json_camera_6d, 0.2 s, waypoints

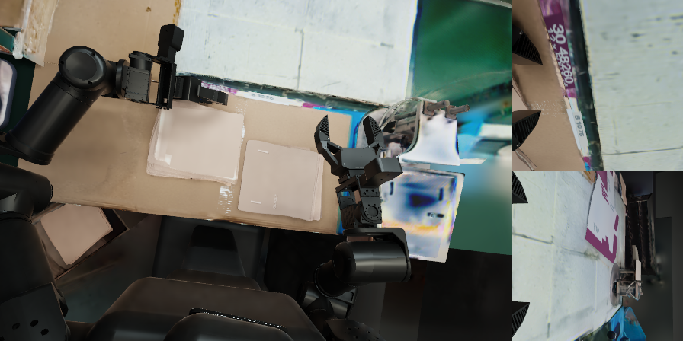R 199 -131 648, -6 -95 30, 99 -1 17, 94. L -103 -190 774, 56 -1 83, 81 18 -55, 50. Camera 808, 15 0 -99
{"right": {"position": [0.199, -0.131, 0.648], "rotation": [0.157, -0.305, -0.939, 0.986, -0.009, 0.167], "gripper": 0.094}, "left": {"position": [-0.103, -0.190, 0.774], "rotation": [0.147, -0.983, -0.111, 0.812, 0.184, -0.554], "gripper": 0.050}}

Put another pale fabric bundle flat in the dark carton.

{"right": {"position": [0.199, -0.131, 0.648], "rotation": [0.157, -0.305, -0.939, 0.986, -0.009, 0.167], "gripper": 0.094}, "left": {"position": [-0.108, -0.171, 0.774], "rotation": [0.140, -0.984, -0.111, 0.812, 0.179, -0.556], "gripper": 0.050}}
